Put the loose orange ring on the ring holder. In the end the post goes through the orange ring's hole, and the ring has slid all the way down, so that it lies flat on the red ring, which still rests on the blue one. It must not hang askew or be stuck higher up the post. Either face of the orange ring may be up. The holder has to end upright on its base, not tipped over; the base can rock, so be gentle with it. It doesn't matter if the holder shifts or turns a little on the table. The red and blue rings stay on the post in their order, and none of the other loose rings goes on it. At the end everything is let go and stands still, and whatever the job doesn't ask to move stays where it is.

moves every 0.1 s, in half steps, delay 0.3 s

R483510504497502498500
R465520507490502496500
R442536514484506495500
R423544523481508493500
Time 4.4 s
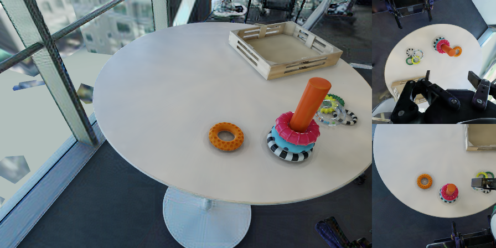C547 R588523339473596507407476474088e654454225

R424540528483508494500
R421542534480508495500
R420544535480510495500
R417548536477510495500
R433534529482508496500
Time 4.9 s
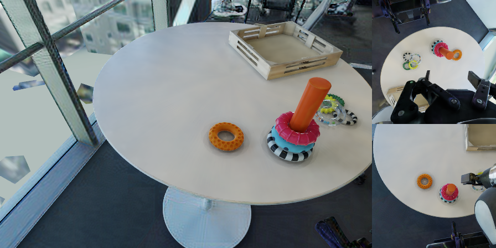C547 R579531340477597499405478477088e649451233

R433538529482508496500
R431540528480510495500
R425546527476510493500
R440536522480508495500
R438540521478508494500
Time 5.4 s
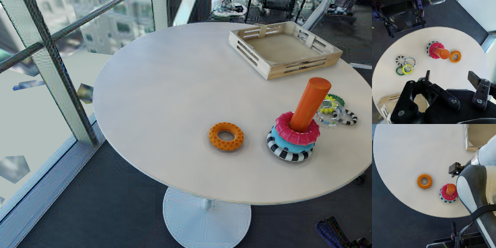C547 R568540345481598490404479483088e639450249

R435544521477510495500
R430550523474510493500
R442538518480508495500
R441542520478508494500
R437546518476510493500
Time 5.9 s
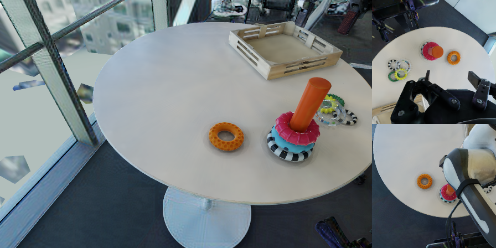C547 R557550348484597481402481488088e630452263

R432552519475510492500
R443540517480508495500
R442548518478508494500
R441552516476508493500
R436558517475510492500
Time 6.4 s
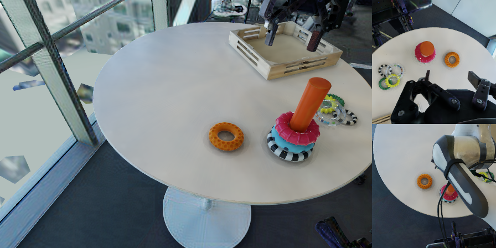C547 R548561351487595471401484494088e621458276

R447544514480508495500
R445550513480508495500
R444556510478510494500
R440562510475510492500
R450548509478508494500
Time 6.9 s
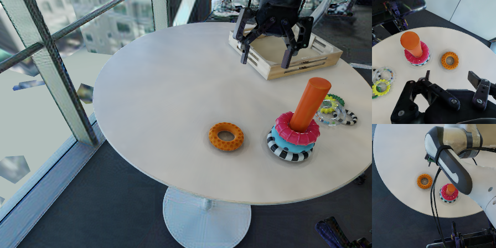C547 R539572353489591461401488498088e613467289

R451556507478508494500
R453560504478510494500
R452566501476510493500
R460552501481508493500
R464550497481508493500
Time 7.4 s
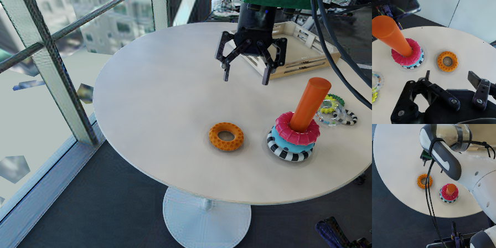C547 R532584354491587452400492503088e606479298

R468542495483508494500
R472536492483508494500
R475532494484508495500
R478524494486508496500
R483518494489506495500
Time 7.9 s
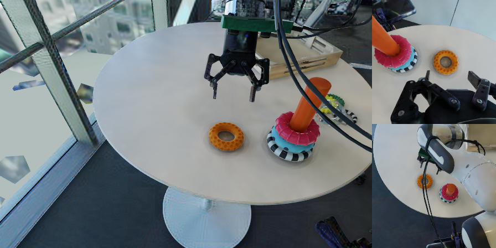C547 R527596353493582444400496507088e600491305

R485512493490506496500
R486508492490506496500
R487506490490506496500
R489506491490506496500
R489508491490504496500
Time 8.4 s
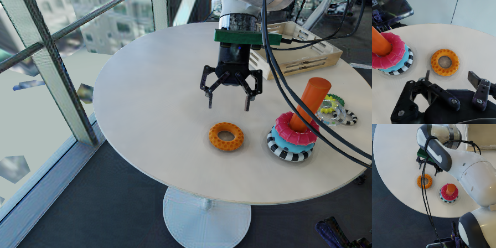C547 R525602352493579440400498509088e598498308

R490502494492504498500
R491498495492504498500
R490492496494504499500
R490490496494504499500
R492490498494504499500
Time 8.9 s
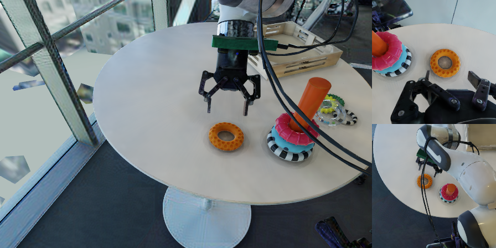C547 R525605351494578438400499509088e598500309

R493490496494504499500
R495494497
R496496500
hold
hold
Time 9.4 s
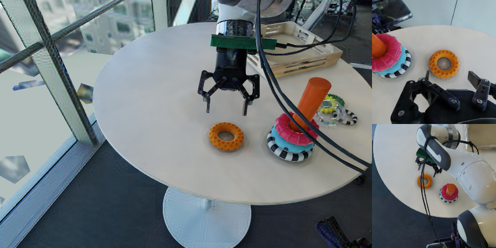C547 R524604351493577436401500510088e597501309

hold
hold
hold
hold
R505514491
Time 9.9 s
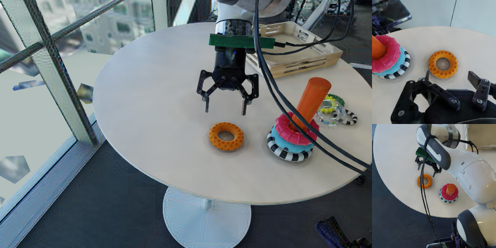C547 R524604351493576436401500511088e597502310

R509530485
R510544480
R508550479
R504550482
R502540482
R500530481505498503500
R500522481505498503500
R500516484505498503500
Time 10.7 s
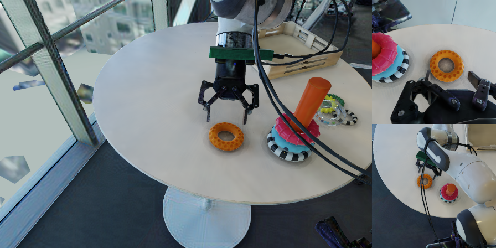C547 R525611347494575434401502512088e597504310

R500512484507498504500
R502510482507498504500
R504508479507498504500
R506504483505496503500
R508498486505496503500
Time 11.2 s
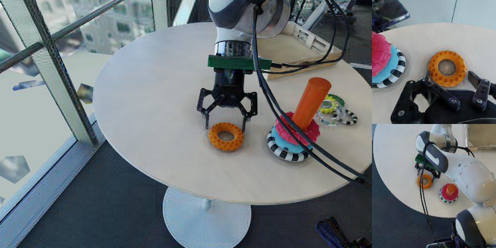C547 R524614345493575434401502513088e596504310

R507496493507496504500
R509496494507496504500
R508496495507496504500
R508498495507496504500
R510498492
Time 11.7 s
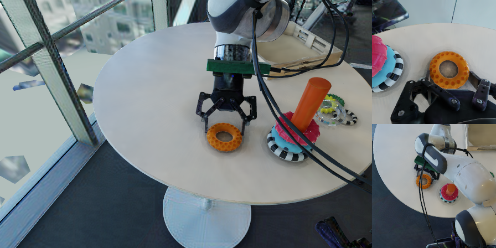C547 R523615343493575434401502513088e596503309

R511502490
R511504490
R510506495
R506506499
R503504502
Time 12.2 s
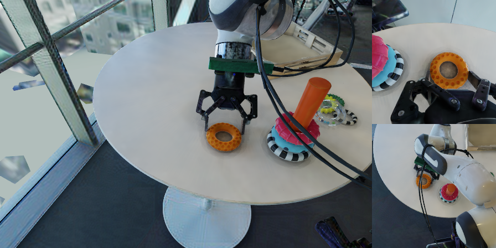C547 R523614343492576436401499511088e596500308

R500502504
R498502503
R496500502
R496500502
R496500502
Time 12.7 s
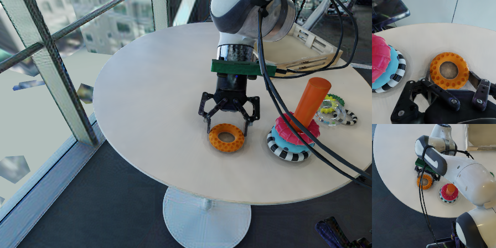C547 R525615342493576436401500511088e597499308

R498500503
R498500503
R498500503
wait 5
R500502500498500499460
R500502500498500499460
R500502500498500499460
R501504498498500499460
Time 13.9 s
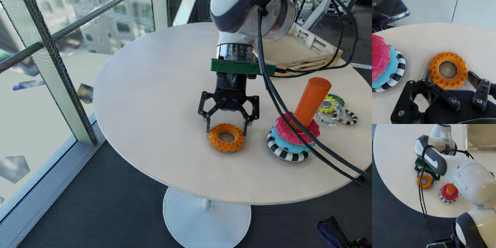C547 R524614342493577436401500511087e596499308

R501504498498500499460
R501504498498500499460
R501504498
R501504498
R501504498
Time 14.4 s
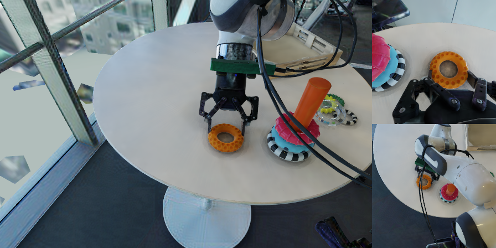C547 R524614343493577436401499511080e596500308

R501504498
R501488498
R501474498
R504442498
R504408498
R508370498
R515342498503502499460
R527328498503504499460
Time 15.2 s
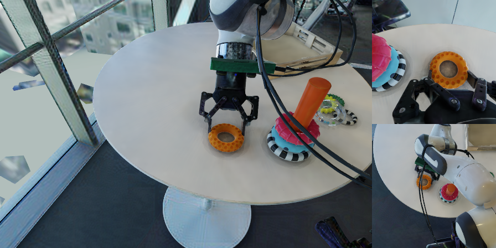C547 R524613342493576435401500510079e597499307

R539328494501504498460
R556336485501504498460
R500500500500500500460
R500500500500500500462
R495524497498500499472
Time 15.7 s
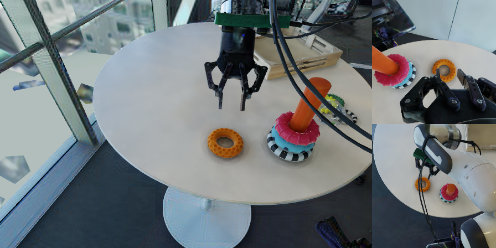C547 R525588344493576436400500510042e600489304

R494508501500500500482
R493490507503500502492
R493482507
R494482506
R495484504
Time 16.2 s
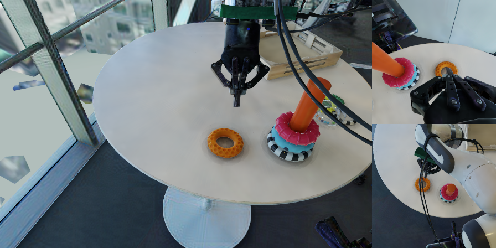C547 R527587343494575434400501510000e601488303

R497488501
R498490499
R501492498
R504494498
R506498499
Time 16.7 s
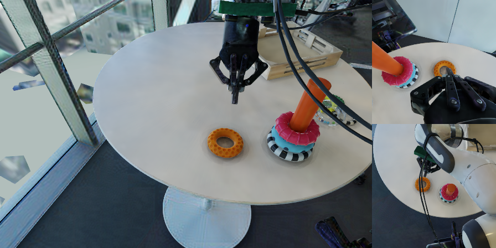C547 R526586344493576435400500510000e601488303

R506500499
R507502497
R507504497
R506502499
hold
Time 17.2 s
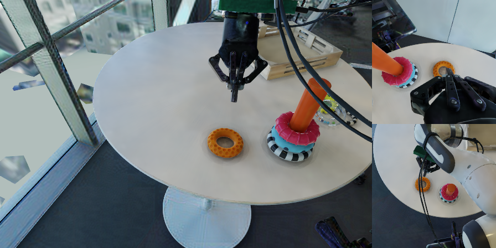C547 R525585344493576435400499509000e601487303

hold
hold
hold
hold
hold
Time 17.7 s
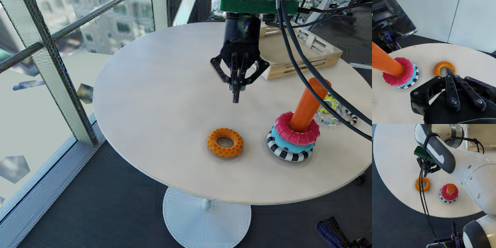C547 R526585344493576435400499510000e602487303

R496516502500498500540
R493530503500498500540
R489554507500494500540
R484572511500494500540
R484568511500492500540
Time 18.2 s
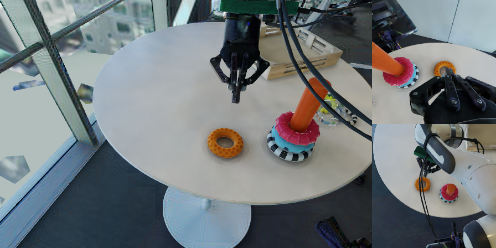C547 R526585344494576436400500509009e601487303

R482566515499492502540
R481556516499490502540
R481550516501490503537
R482544515501490503528
R483538513501490503518
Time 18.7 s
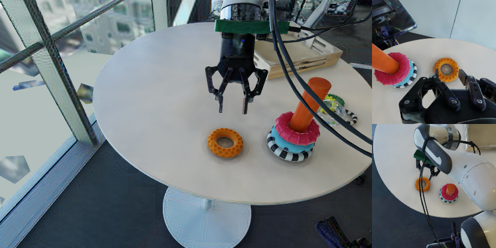C547 R526594344496576436400502509056e600491305

R484534511500490504509
R485532509500492504500
R488532509500492504500
R489534507501492503500
R489530507501492503500
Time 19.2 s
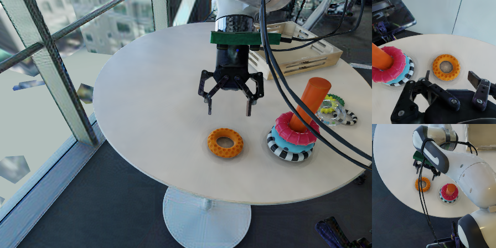C547 R525600344497576435400502507088e598496307

R489524507501492503500
R489520507502492504500
R489516510501492506500
R490514508500492504500
R490514508500492504500
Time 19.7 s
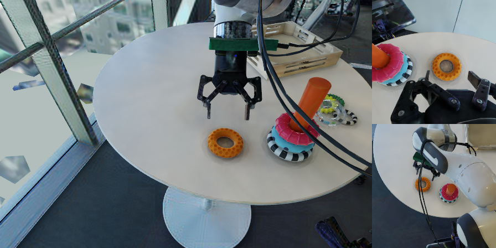C547 R524603344498576435400502506088e597498307

R493514507501494503500
R495510504
R501504503
R503498502
R506494501
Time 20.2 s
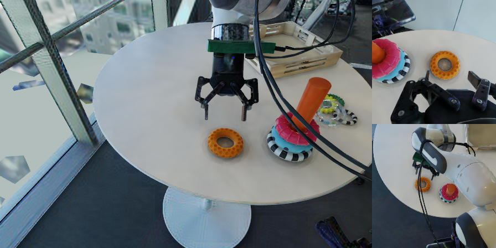C547 R523605345497577436400500504088e596500308

R506494499
R504496498
R502498497
R502498497
R502498497
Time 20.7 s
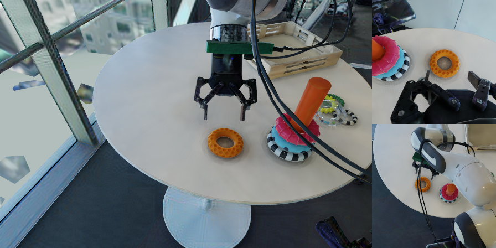C547 R523605346498577436400500503088e596501308

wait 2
R502512489
R503526480
R501542475
R500548477
R497550482
R494540482
R494532482
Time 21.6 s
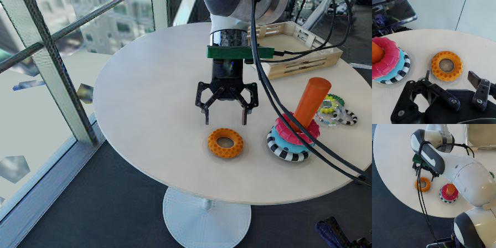C547 R524608343500576435400501502088e595501307

R493524484
R492516486
R492512486
R492508483
R491508480502504504500
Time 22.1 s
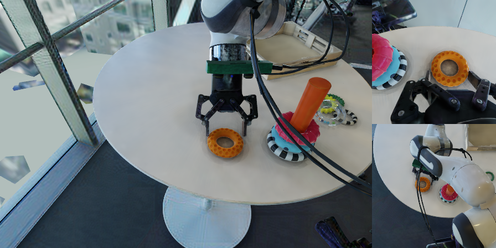C547 R524614340501576435400502501088e594502307

R493504481502504504500
R492500486501504506500
R493498489501504506500
R494498491501506506500
R493498493501506506500
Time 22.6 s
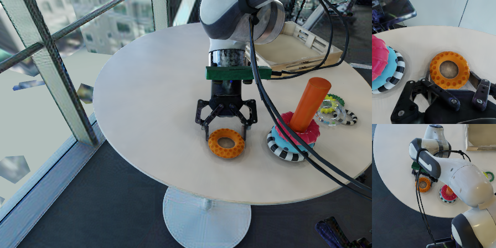C547 R524615338501576435400502501088e594501306

R493498493500506504500
R494498494
R496498495
R497496498
R498496499
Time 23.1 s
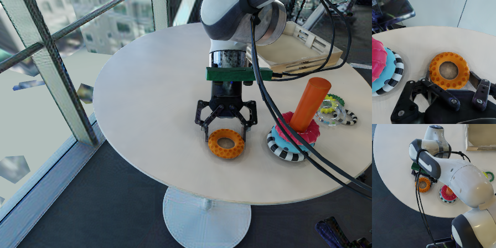C547 R524616337500576435400501502088e594500306

hold
hold
hold
hold
hold
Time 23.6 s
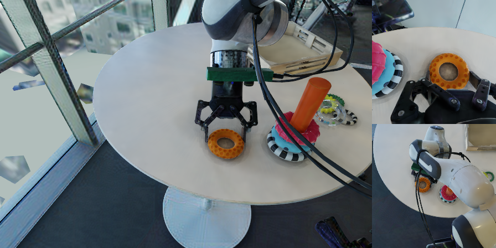C547 R523615336499576435400501503088e594499306

hold
hold
R500502500500500500460
R500502500500500500460
R500502500500500500460
R500502500501498498460
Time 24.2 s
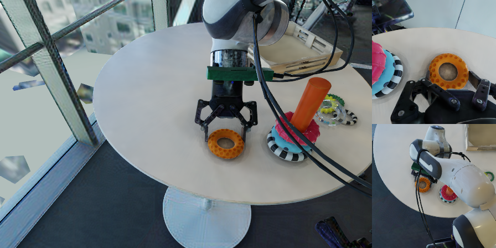C547 R523615336498576435400500503087e595499306

R500502500501498498460
R499502502501500498460
hold
hold
hold
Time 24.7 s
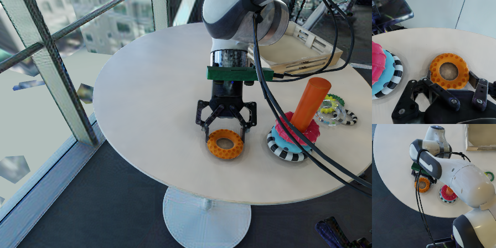C547 R523615336498576435400500503084e595499306

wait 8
R501502503
R501502503
hold
hold
hold
hold
R502488501
R502472501
R504440500
R507408497
R516372493
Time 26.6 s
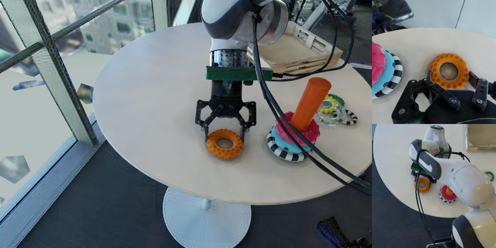C547 R523615337498577436400501503084e594499306

R524346491
R537336490
R547336484
R563344482
R576352479
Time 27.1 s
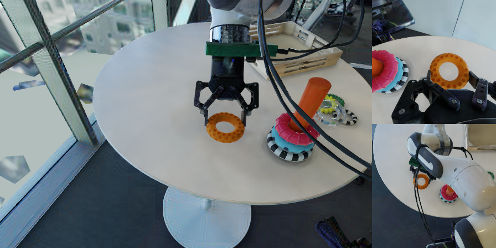C547 R522599339498577437400500503084e597492303

R595364479
R610374478
R616404475
R617428473
R612450470495494504490
